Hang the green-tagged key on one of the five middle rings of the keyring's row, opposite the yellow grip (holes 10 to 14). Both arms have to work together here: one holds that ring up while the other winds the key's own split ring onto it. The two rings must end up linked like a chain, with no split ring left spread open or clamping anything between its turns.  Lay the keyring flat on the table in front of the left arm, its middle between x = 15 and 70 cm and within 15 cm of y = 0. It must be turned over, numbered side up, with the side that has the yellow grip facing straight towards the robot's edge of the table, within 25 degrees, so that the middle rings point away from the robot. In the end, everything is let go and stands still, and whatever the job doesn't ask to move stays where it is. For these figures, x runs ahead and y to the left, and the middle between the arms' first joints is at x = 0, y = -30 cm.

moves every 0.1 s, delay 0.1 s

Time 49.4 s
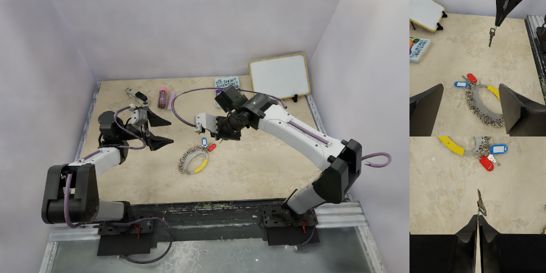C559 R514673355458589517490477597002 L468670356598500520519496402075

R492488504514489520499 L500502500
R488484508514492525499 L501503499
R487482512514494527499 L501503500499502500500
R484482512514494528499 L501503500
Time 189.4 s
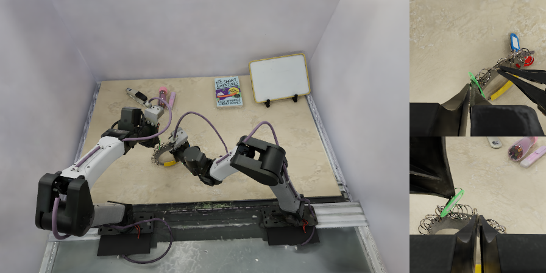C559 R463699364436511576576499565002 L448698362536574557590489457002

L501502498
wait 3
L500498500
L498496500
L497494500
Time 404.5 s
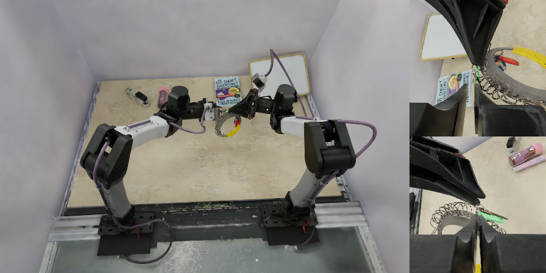C559 R522672386403502524523536590001 L514673384595519524509558419009

L492485492
L492483490
L492482490501502498500
L495483490501503499500
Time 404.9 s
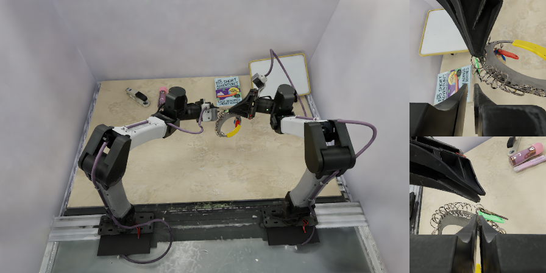C559 R522672386403502524523536590001 L512673384595519525510558419009

L498485491501503499500
L500487490500503499500
L500489491500503499500
L500489491499503499500
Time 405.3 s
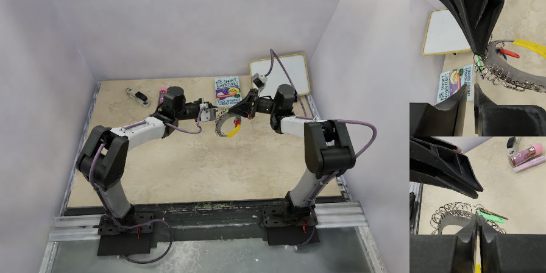C559 R522672386403502524523536590001 L511671384595518525510559420009

L500489491499503499500
L500489491500503499500
L500492493
L500497496
L501503499
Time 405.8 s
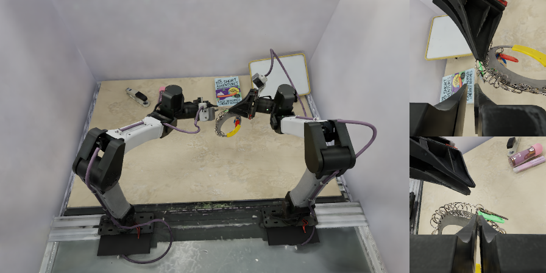C559 R522672386403502524523536590001 L511667382596517523509560421009

L501505500
L501505501
L501504501
L501503501
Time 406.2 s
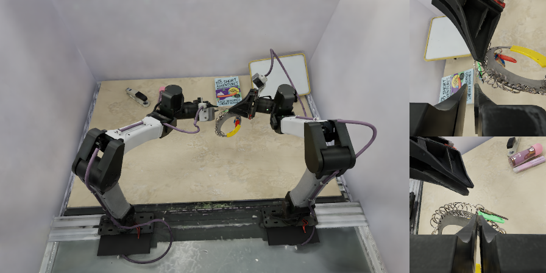C559 R522672386403502524523536590001 L511668381596517523508560420009

L501503501
L501503501
L501503501
L500503502
L500503502
L500503502
L501503501
L501503501
L500503501
L500502502
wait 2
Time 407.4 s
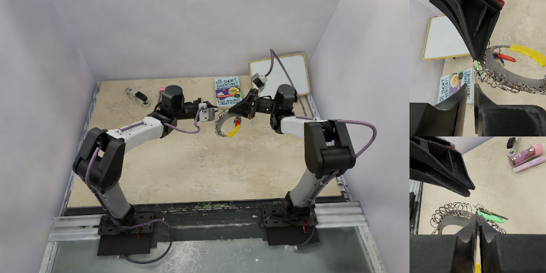C559 R522672386403502524523536590001 L511669381596518523508559420009

hold
L500498500
L500498501
L488493498498499499500
L477489496496498497500
R500501501499501500499 L466485492493497496500
R499502501 L459478488492498495500
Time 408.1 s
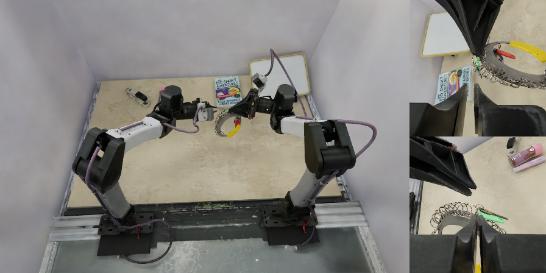C559 R522672386403502524523536590001 L507671382595519525510556418009

R499505501498504499499 L458470483490498492531
R498507502498506499499 L458471479487498490531
R498511503496509498499 L457480476481497489523
R496516501495510497499 L457484476479497488500
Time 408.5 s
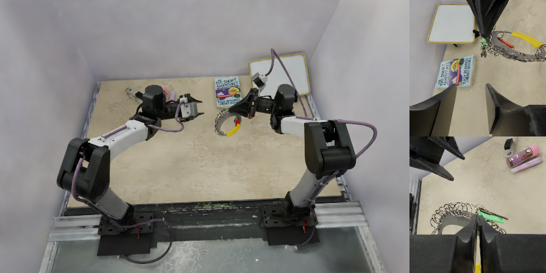C559 R522672387404502528527535590001 L493665379594514530520546414040

R496516500495508497499 L471486480484499490500
R497519500494510496499 L471484480485499490500
R497521502493512496499 L470483479485499490500
R498520500494510496499 L475486481488499492500
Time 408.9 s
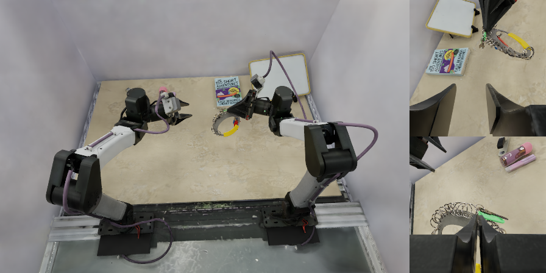C559 R521674387407505535534537586001 L483664376594511533528529409040

R497521501494511496499 L470484481487498491500
R497523502494513496499 L469484479485498490500
R498520501494511496499 L476488480487500491500
R497521501494512496499 L470487481486498491500
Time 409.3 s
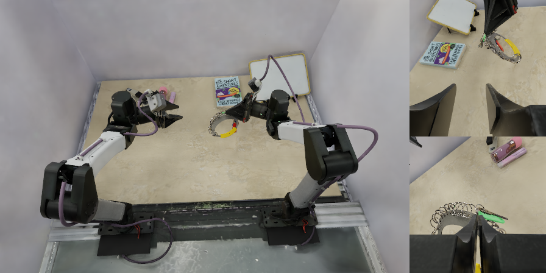C559 R520679387410510543543540581001 L472661373592508538537514408040

R498520502494514495499 L470486480485499490500
R499519501495512496499 L476490481487500492500
R499519501494511496499 L474489482487499492500
R500518502495511496499 L480490481488500493500
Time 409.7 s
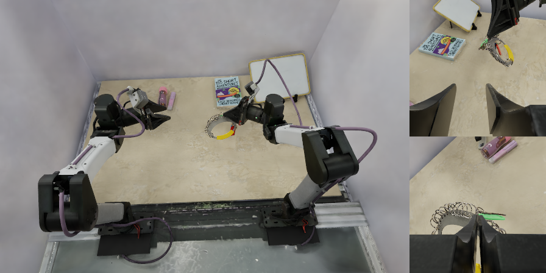C559 R519682387415514551552541575001 L463658370591505542542500409040

R500518502495511496499 L479492480488500493500
R499517499495509497499 L482493483490500494500
R499517499495510497499 L491495486493502496500
R499518500495511497499 L499497488496503497500
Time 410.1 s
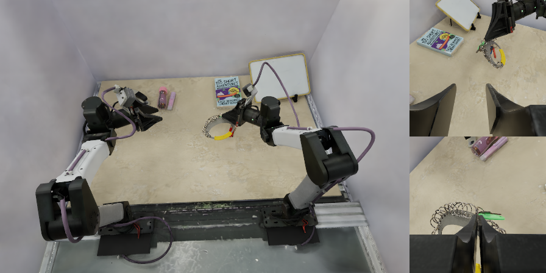C559 R518685388420518558559540570001 L457657367590503544544489411040

R499516499495510497499 L501498490498503498500
R499515499495510498499 L501498492
R500514500495510498499 L500498493
R501514500495510498499 L500498493
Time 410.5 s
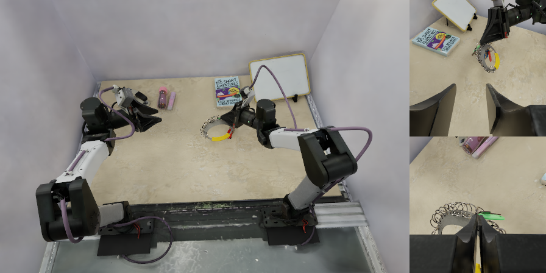C559 R517688388426522563566540564001 L457657366591502542542487410040

R500513499495509498499 L500499494
R500514499495509498499 L500498496
R501513499495508499499 L500498498
R501512498496507499499
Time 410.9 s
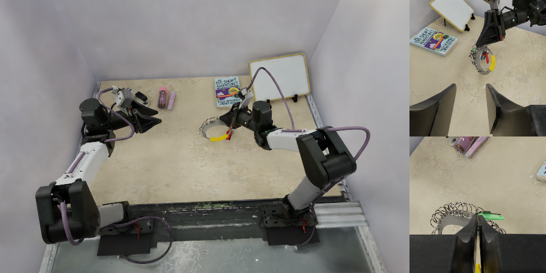C559 R517690388430525567570540559001 L457656365591502541541487410040

R502511498496505500499
R502510497497504500499
R502509497497503500499
R501509496497502500499
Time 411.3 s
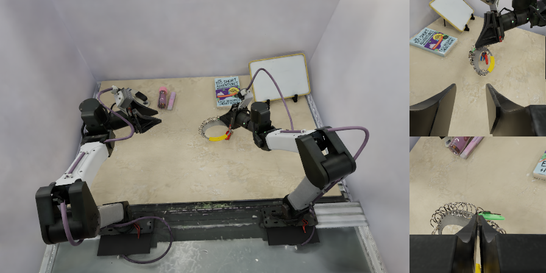C559 R517690388433526570573540555001 L457656364591502541541487410040

R501508496
R500507496
R500504498
hold
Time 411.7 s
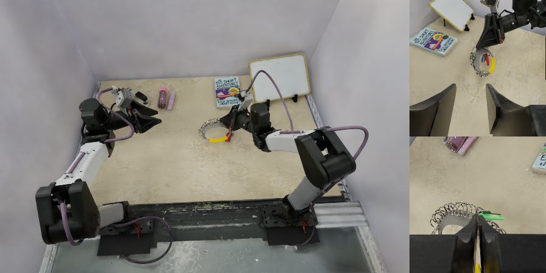C559 R518693387434528570574541553001 L457656364591502541541487410040

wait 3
R499502500
R499504500
R497507498498500500499
R495510497497501500499
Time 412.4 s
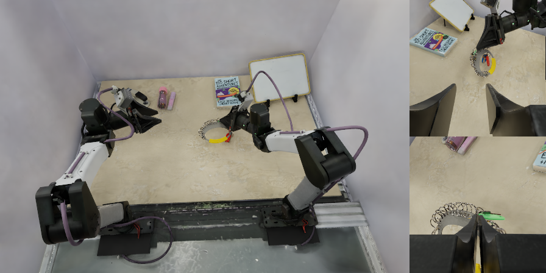C559 R517693387434528570574541553001 L457656364591502541541487410040

R493514496496502499499
R493518495494502499499
R493521495493503499499
R493523494492504498499
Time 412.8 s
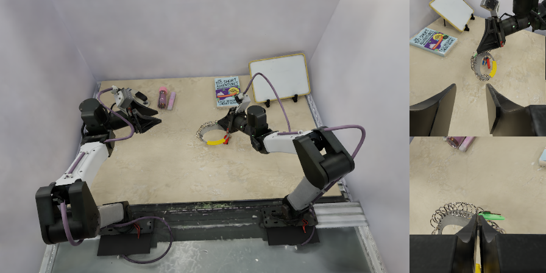C559 R514695385435530569574543552001 L457656364591502541541487410040

R492525493491504498499
R491530491489504497499
R492533490488504497499
R494533490487505497499
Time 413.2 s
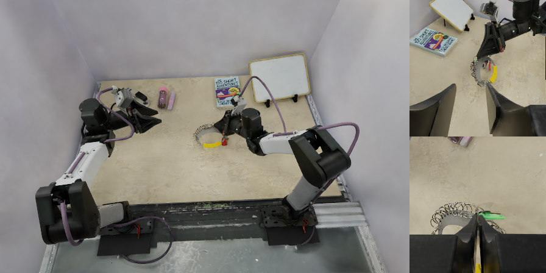C559 R511699382436534569575545548001 L457656364591502541541487410040

R494531490487505497499
R494529491488505497499
R493527491489505497499
R494525493491504497499
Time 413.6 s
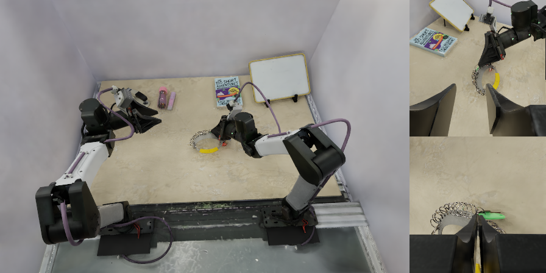C559 R508705378439542567578548541001 L457656364591502541541487410040

R496519496493504498499
R497516498494503498499
R498514499495503498499
R497514498495503498499
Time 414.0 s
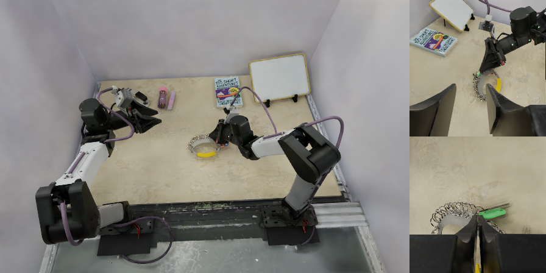C559 R506709376441545567579549537001 L457656364591502541541487410040

R497512499496502498499
R497511499496502498499
R496511499497502498499
R497510500497501498499
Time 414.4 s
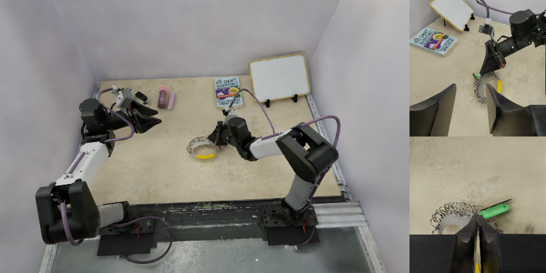C559 R505711375442547566580549535001 L457656364591502541541487410040

R497509500497501498499
R499507502
R500505503
R499505503
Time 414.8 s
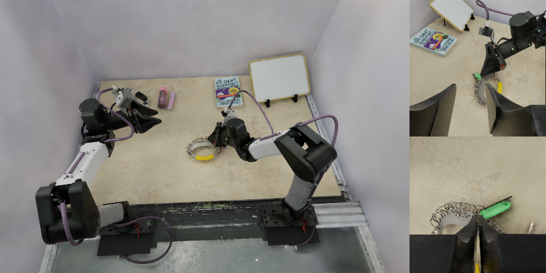C559 R505712374442548566580549534001 L457656364591502541541487410040

R499505503
R499504503
R499501503
R499499502
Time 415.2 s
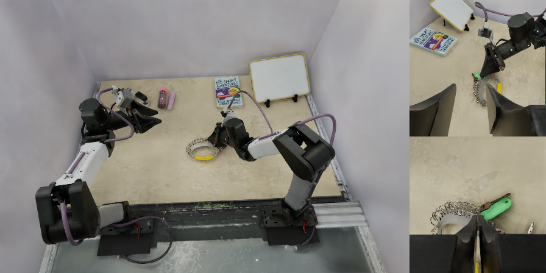C559 R505713374443550565581549533001 L457656364591502541541487410040

hold
hold
hold
hold
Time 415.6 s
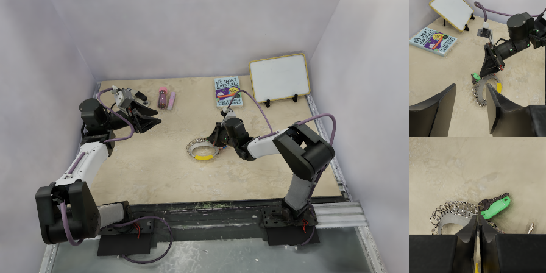C559 R505713374444550565581549533001 L457656364591502541541487410040

hold
R499502500
R498504499499500501499
R498506499498500501499
R498508498497501500499
R497508497497501500499
R498510496496500500499
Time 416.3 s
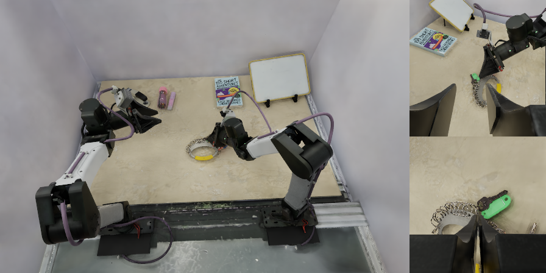C559 R504714375444551565581550531001 L457656364591502541541487410040

R499511496496500500499
R500512496495501499499
R500511496495501499499
R500509496495501500499
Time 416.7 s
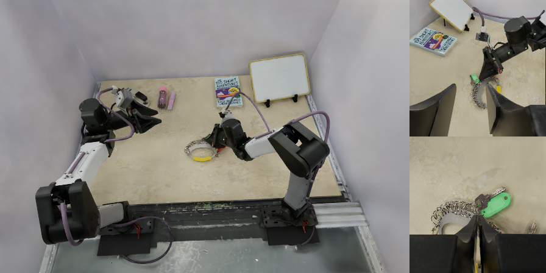C559 R503717374444553564581551529001 L457656364591502541541487410040

R500509496495500499499
R501509496495500499499
R502508496496500499499
R502508495496500498499
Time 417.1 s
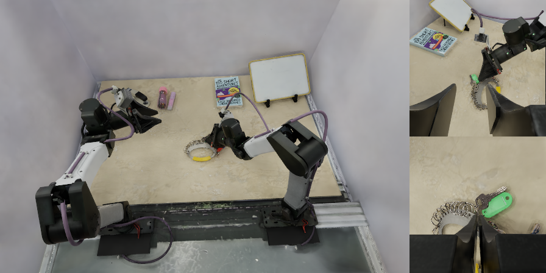C559 R503717374444554563581552527001 L457656364591502541541487410040

R503508495497499498499
R503507495497499498499
R503507495497499498499
R503507495497499498499
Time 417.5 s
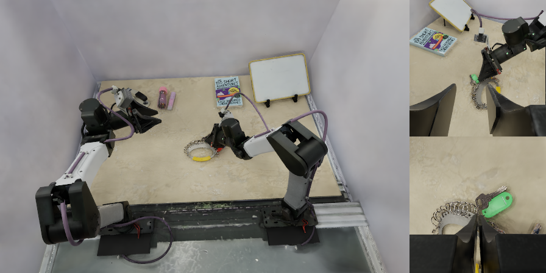C559 R503717374445554563581552527001 L457656364591502541541487410040

R503507495497499498499
R503506496
R503506496
R500500500500500500499
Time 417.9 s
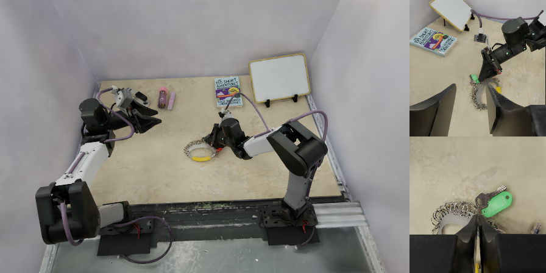C559 R503717374445555563581552526001 L457656364591502541541487410040

R500500500
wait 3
R500500500500500500514
R500500500500500500508
R500500500500500500507
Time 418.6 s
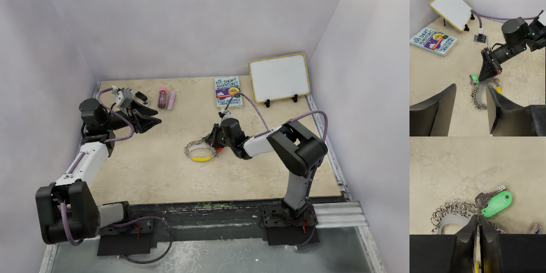C559 R503718374445555562581552526011 L457656364591502541541487410040

hold
hold
R499498501
hold
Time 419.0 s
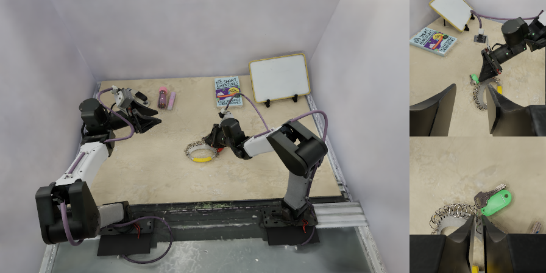C559 R503718374445556562582552526008 L457656364591502541541487410040

R500498501
R500498501
R501495500
R501492499
R502487497
R504481495
R505475492501493496500
R505470491502487492500
R503471488502481488500
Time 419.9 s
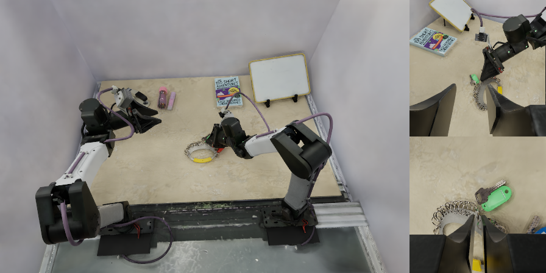C559 R504715371445559559582549528008 L457656364591502541541487410040

R502472490503478486500
R501477486502476485500
R503482483501475483500
R503485480501474483537
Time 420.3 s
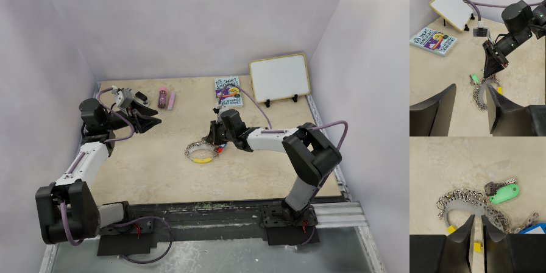C559 R504709370442564550581539543008 L457656364591502541541487410040

R502486480501474483537
R501487479502474484526
R500488479502474484500
R498490478501473484500
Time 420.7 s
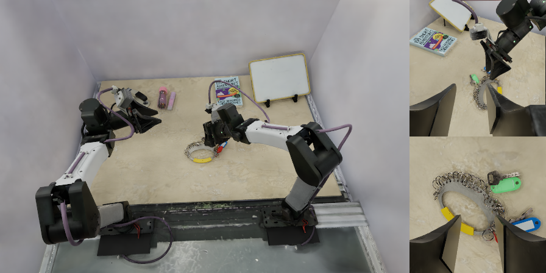C559 R504706367444575536574525563045 L457656364591502541541487410040

R498493478501473484500
R499498479500473483500
R501504479499474482500
R502507479498474481500
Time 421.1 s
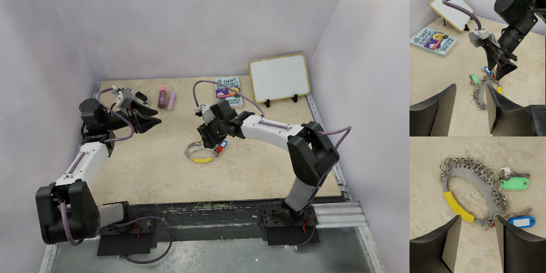C559 R502703364448582525559514579045 L457656364591502541541487410040

R502506481499474482500
R503505483499474482500
R505505485500475482500
R506506487500475481500
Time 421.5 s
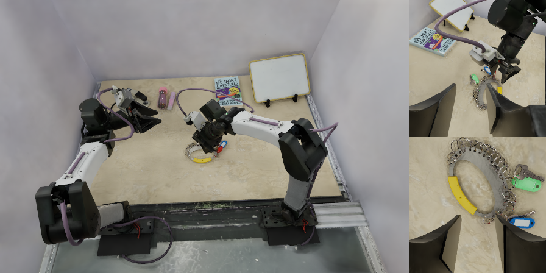C559 R500704361456589512540507592045 L457656364591502541541487410040

R508506488500475481500
R508506490500475480500
R509505490501475480500
R510505491501475480500
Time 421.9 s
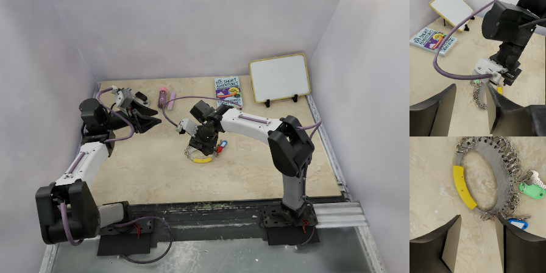C559 R498705360469595505518501598045 L457656364591502541541487410040

R510505491500475480500
R511504493500475480500
R511504494500475480500
R513503494500475480500
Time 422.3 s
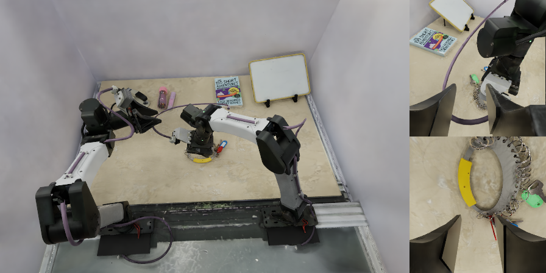C559 R497707359483599500495499600045 L457656364591502541541487410040

R513502495500475479500
R512500496500482484500
R512498496500488488500
R513497496499494492500
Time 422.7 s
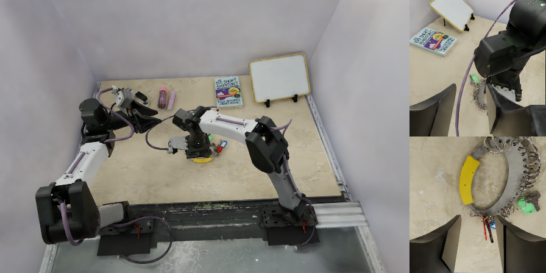C559 R496709358495600499476499597045 L457656364591502541541487410040

R511495497499497494500
R508496497500498496500
R507496498500498496500
R506497498500499497500
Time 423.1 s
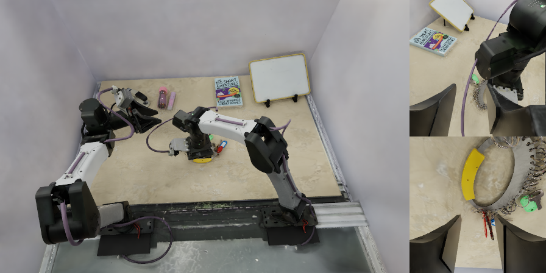C559 R497709358498600499474500597045 L457656364591502541541487410040

R504497498
R502497498
R500498499
R499498500
